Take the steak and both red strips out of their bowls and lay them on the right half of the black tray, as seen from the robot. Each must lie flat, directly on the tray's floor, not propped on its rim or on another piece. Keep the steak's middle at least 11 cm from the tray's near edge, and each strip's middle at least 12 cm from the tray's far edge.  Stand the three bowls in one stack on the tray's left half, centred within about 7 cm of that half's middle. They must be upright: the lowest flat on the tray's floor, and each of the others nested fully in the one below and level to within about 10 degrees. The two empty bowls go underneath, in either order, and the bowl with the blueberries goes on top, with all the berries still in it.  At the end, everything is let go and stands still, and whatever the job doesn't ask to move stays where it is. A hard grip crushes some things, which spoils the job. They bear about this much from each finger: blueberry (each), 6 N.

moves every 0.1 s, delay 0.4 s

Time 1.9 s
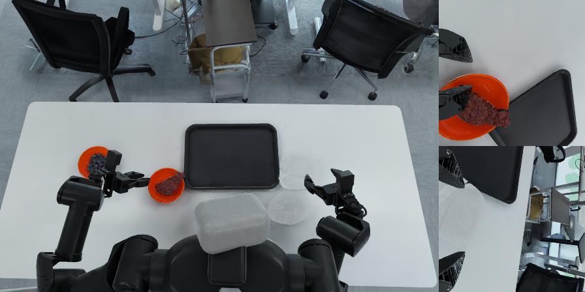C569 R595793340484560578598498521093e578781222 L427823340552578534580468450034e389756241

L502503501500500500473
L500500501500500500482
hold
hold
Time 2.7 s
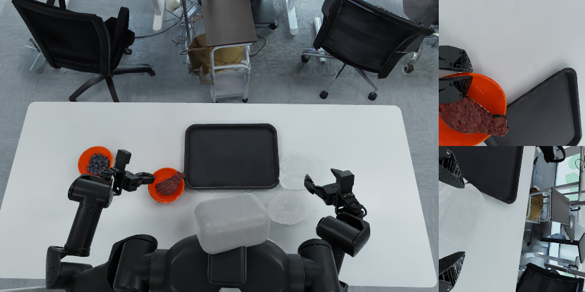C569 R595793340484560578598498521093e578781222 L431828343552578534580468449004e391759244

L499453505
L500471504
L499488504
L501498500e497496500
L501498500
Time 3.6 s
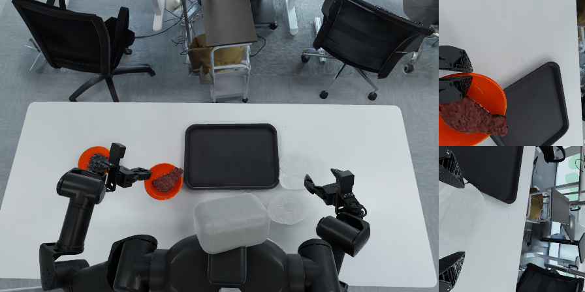C569 R595793340484560578598498521093e578781222 L431811342552579533580468450004e389756246

L522498517500504500497
L534497526500507500497
L541497532500508500497e504497550
L545497535500508500497e508496554
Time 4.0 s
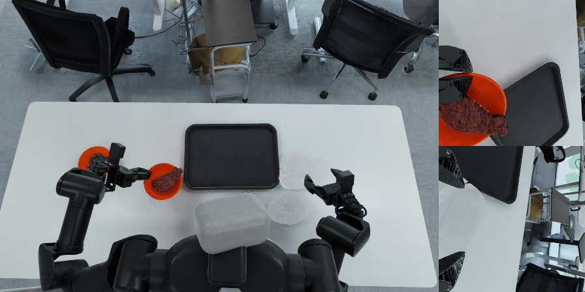C569 R595793340484560578598498521093e578781222 L434811345553579533580468448004e389756252

L543498536500508500497
L546498535499508500497
L547499534499507500497
L548502534500506499497
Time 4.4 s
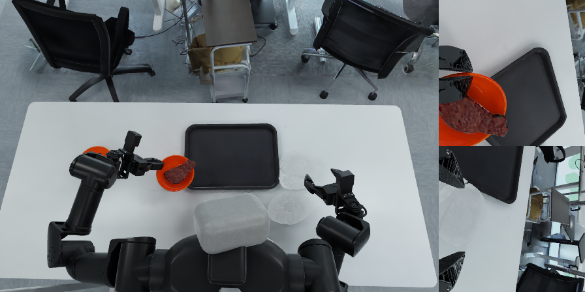C569 R595793340484560578598498521093e578781222 L448810355555579528575468442004e393757266

L546507533500506500497e526493543
L539521526499506500497e523494533
L528532521499504500497
L516538509
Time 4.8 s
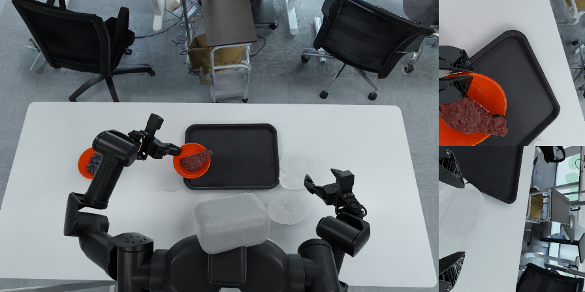C569 R595793340484560578598498521093e578781222 L466810370558579522569468435004e402757285

L510534503
L503523501
L502513498
L501505500500501500521
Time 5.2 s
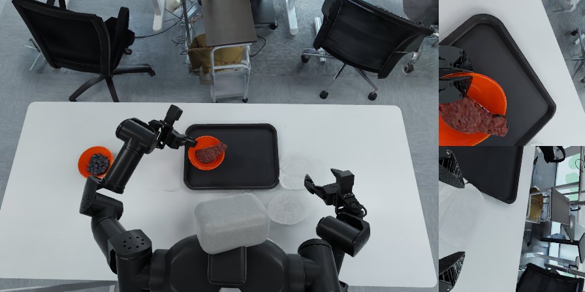C569 R595793340484560578598498521093e578781222 L479822379559579519565467431004e411757295

L501503499500501500521
L500501500500500500517
L500501500500500500507
hold
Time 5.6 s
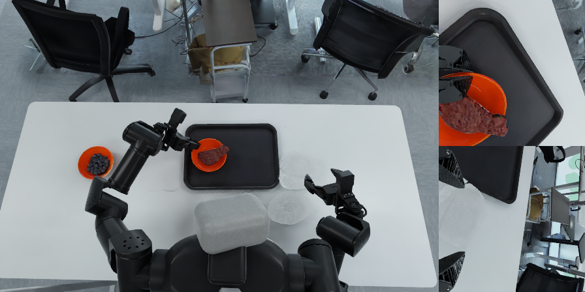C569 R595793340484560578598498521093e578781222 L479827379559579518564467431012e413758296

hold
hold
hold
hold
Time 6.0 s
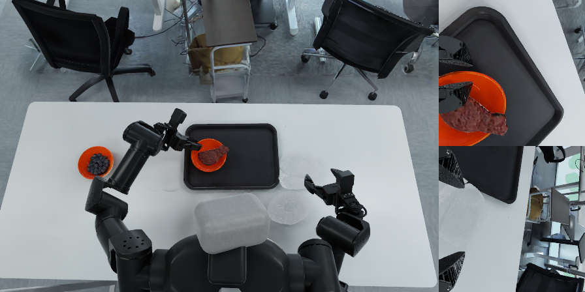C569 R595793340484560578598498521093e579781222 L480827379559579518564467431024e412758296

R486502503499494498500 L494488495
R473504507498488497500 L488475490
R455508511496481495500 L489468478501503501500
R443510515495476493500 L495468466501505501500
R436510516495475493500 L510479451501506500500
R436510516495475493500 L519488443501507500500
R436510516496476493496 L526494436500508500506
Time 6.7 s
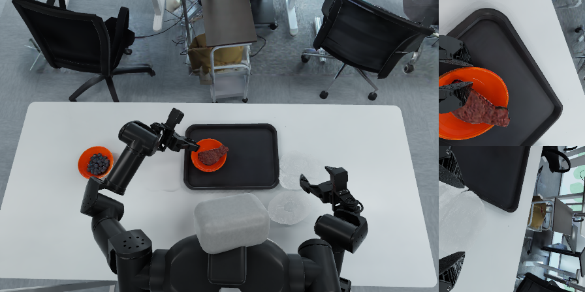C569 R585795343475564573593495536093e586780226 L477819374559579516563467430024e408757292

R437510516496477493500 L526494438501507500506
R436510516495476493494 L528495437501507499507e495510474
R437508517496475493495 L529495437501507499500e496509476
R439508517496474492494 L526499440500507500500
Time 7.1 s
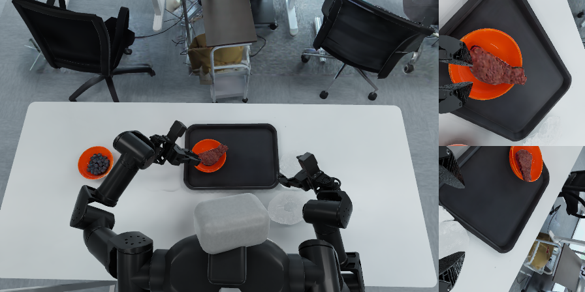C569 R559799349459572556574490567092e599777243 L483813351560579511557468424025e403759283

R439509517495473491500 L530501441500507500500
R440509518495472491495 L529507458500505499500
R439508518496471491500 L527512474500504499500e502503495
R444512516496473491500 L514509488e493493503
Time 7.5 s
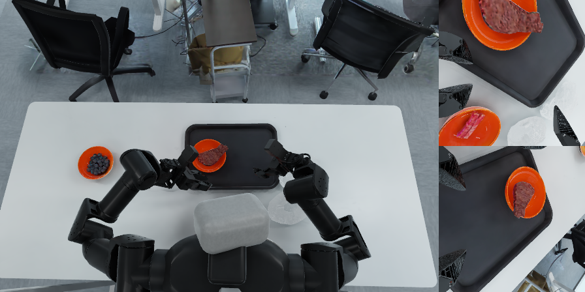C569 R529804356449581530540491591085e600770273 L495812323561579505548468418031e403765273

R448515514495475492500 L502505493
R465518509496483494500 L497502501
R479517506498490496500
R491512501499495498500 Le489489504
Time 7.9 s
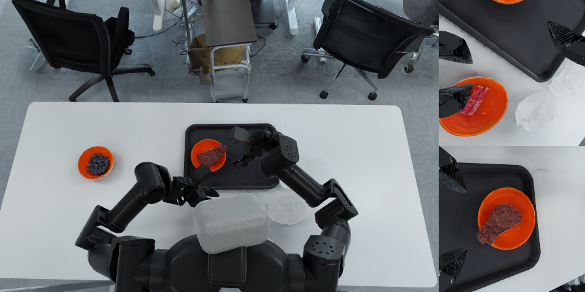C569 R505809362452588503499495600082e589761295 L504815313562578503544468416032e405769270

R497503500 Le490489504
L496502500
hold
L502499499
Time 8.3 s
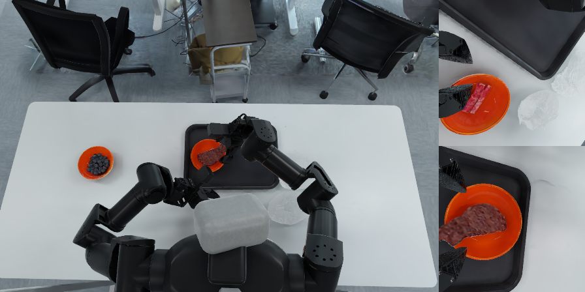C569 R497815364456590494485499599082e579756304 L504815313563578503544468416032e404767271

L502499499
hold
hold
hold
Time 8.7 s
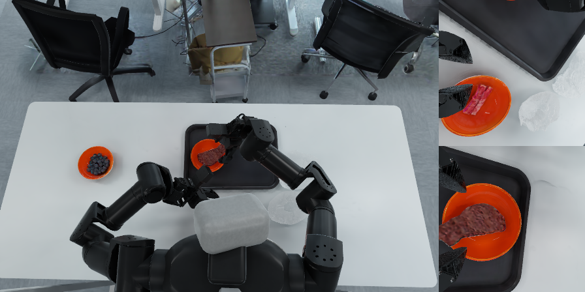C569 R497815364456590495485498599082e578756304 L503816313562579503544468416032e402765272

hold
hold
R492514498500496500500 L508509500
R485528497500491500500 L515518500
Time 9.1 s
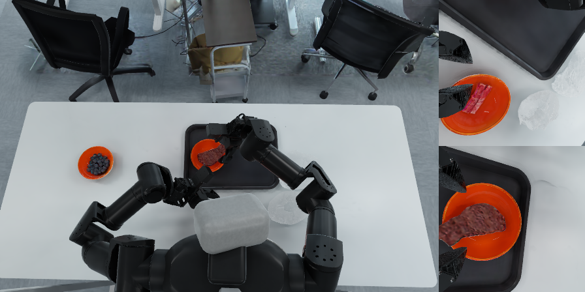C569 R497815364456590495485498599082e577756304 L503815313562579503544468416032e402766272

R483536494499493499500 L521522496e508505505
R485537495499496499500 L522523497e508504506
R488527496 L515519498499500500495
R494517497 L512512497499500499495
R497507499500500500460e500497503 L506506499500500500470
R499503499500500500460e502496503 L502502498500501500472
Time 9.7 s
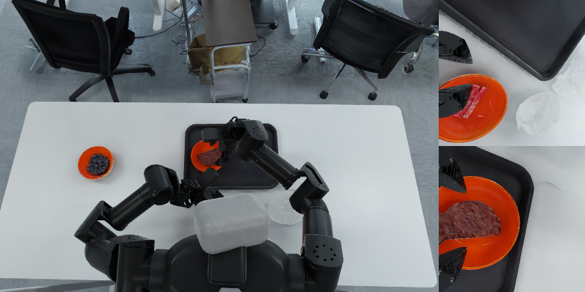C569 R490828362457590490474499597082e571757304 L511825313562579503545469416031e405768273

R503501502501500499460 L501500499500501500482
R503501502500501499460
R502501501500501500460
R502501501500501500460
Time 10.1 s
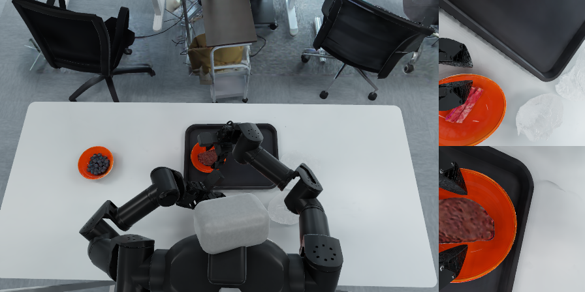C569 R488831361457590489473499596064e569758304 L513827313562578503544468416003e407769274

R501483501 L499490500
R501466501 L499478500
R498454502 L503467502e498493512
R498454502 L504463504e496489517
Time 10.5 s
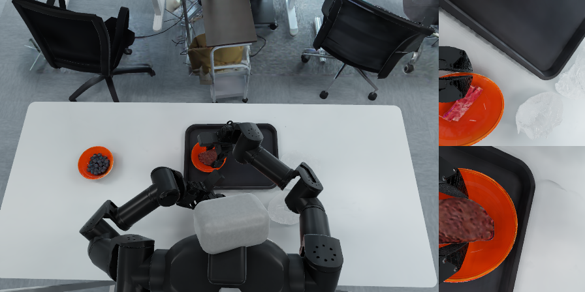C569 R488831362457590489474499596064e569757305 L513827313562578503544468416003e407768274

R498472502 L501468504
R498489502 L501472503
Re503495503 L503483502
Re503495503 L503493502e495493505
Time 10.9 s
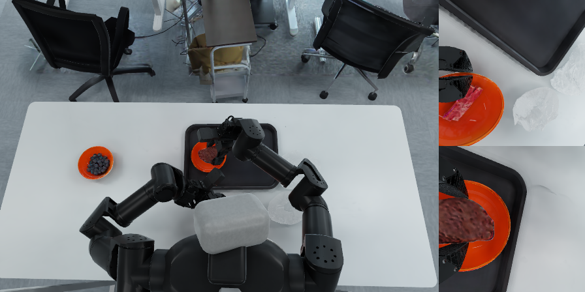C569 R489816361458590489475500597064e572754307 L513816312561579502544468416003e407767277

L502497500e494493503
L501498498
L503498498
L503498498
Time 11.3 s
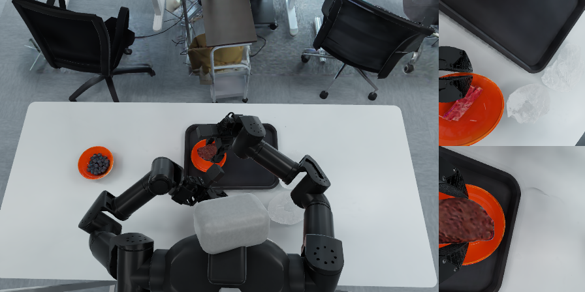C569 R489814362457590489474499597064e573752308 L513810313561579503545469416003e407765281

L502498499
L501498500
L501499500
hold
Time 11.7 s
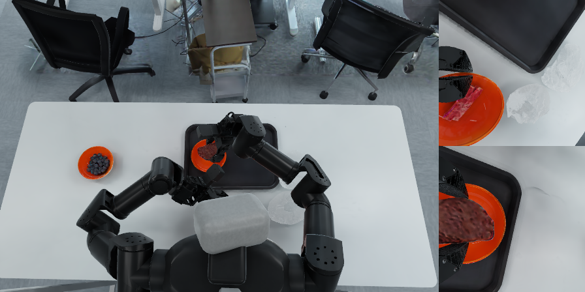C569 R489814362457590489474499597064e573752308 L512810313561579503544469416003e406764282

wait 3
R513501507500504503490 L489498510500491500499
R525501513500508507490 L479496520499482500499
R540502520499512510490 L465496532499473501499
R544501522498513511490 L458495538500467501499
R548502524498513511490 L455495541500465501499
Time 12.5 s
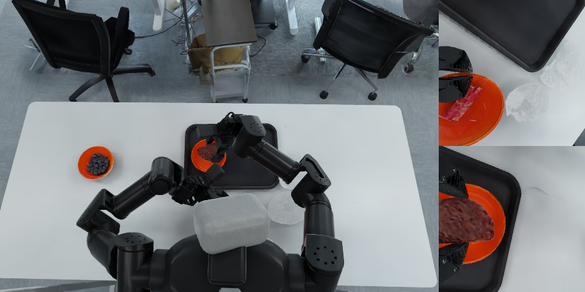C569 R490813363455589491476498597064e576753307 L512809314562578506548468418003e404763279

R548502524499512510490 L456496539499465501499
R547508523499511509490 L458497541499465500499
R544512523499510508490 L461498542499466500499
R535529517498508506490 L466502543499468500499
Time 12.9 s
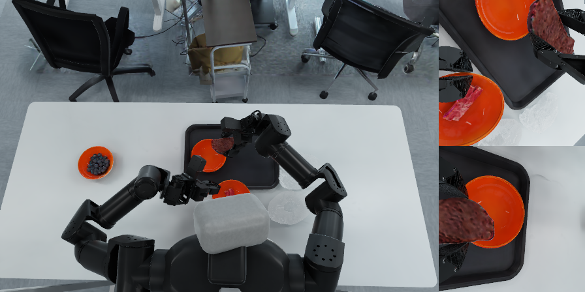C569 R510813373440580500495497600064e588756301 L495806333551579536583468454003e396761269

R527542513499506504490 L469506545499469500499
R514548504498503502490 L475520539499475500499
R506547501498502501490 L483532532500480499499
R501530500 L491538516499488499499
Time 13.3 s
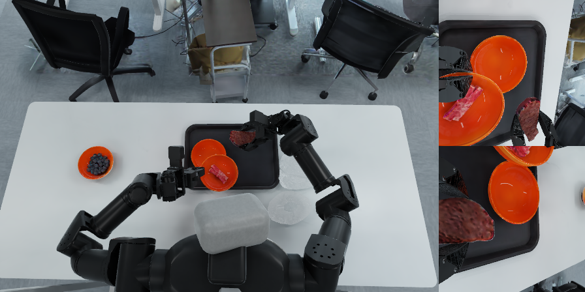C569 R525818381433574507507497600064e593758297 L481805349530579553595468493003e397764264

R500514499 L497538505499495500499
R499503501500500501514 L498526501
R499503499500500500514 L500514499
R499503498500500500512 L500505500500500500523
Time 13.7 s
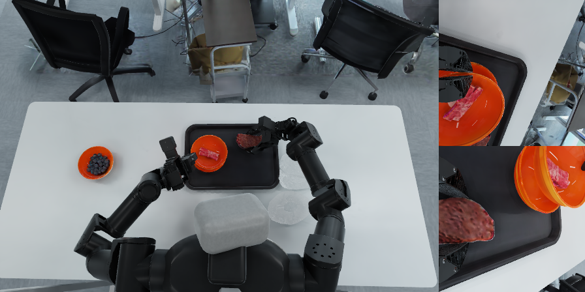C569 R529835382432572508510499599064e588759298 L472817363513579560592468522003e406771263

R499501499500499500506 L499504500500500500523
R500502499 L499503499499500500518
R499501499 L498503499499500500507e504503497
R498500499 L498502500e504503497
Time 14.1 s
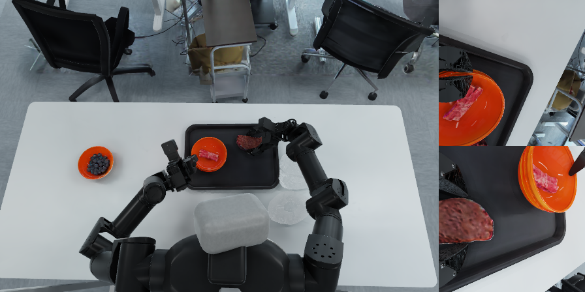C569 R529836383431572508510498599077e587759299 L472822364513579560592468523012e408773261

L498502500
hold
hold
hold
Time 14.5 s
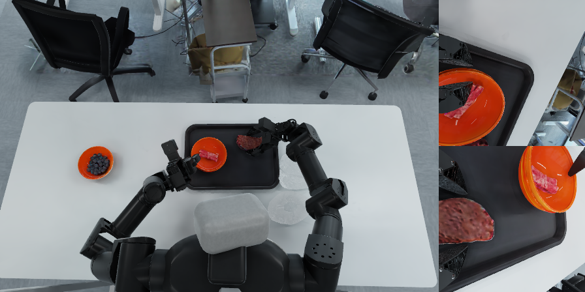C569 R529836382431572508510499599077e586759299 L472822363513579560592468523024e408773261

hold
hold
R501486500 L495488493500497500500
R503471499 L490476486500495500500
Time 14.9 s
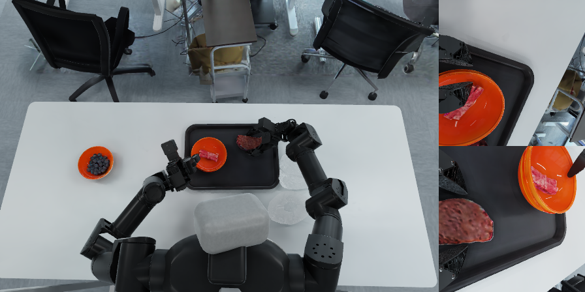C569 R529836382431572508510499600077e587759299 L472822363513579559592468523024e408774261

R505456500501501500500 L474470484500489499500
R505449498501501499500 L457470485499482498500
R498444495501500498500 L442480490499477498500
R494444492500501496500 L435489496499475498500
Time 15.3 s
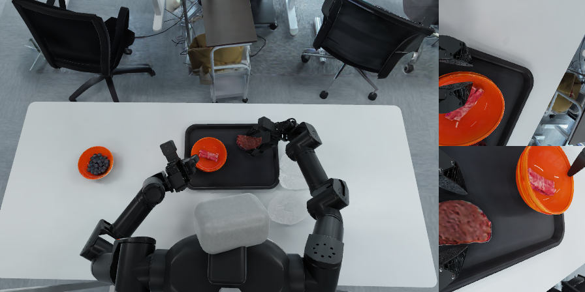C569 R529829382432573507510499599077e591758297 L468817360509580559590468529024e407773257

R485460489501501495494 L431496495498475498505
R478477488501501494494e496501501 L432497494499475498505
R464496478499503491487e483508504 L432498489499476498505e501499479
R449502470499503489490 L433500484498477498500
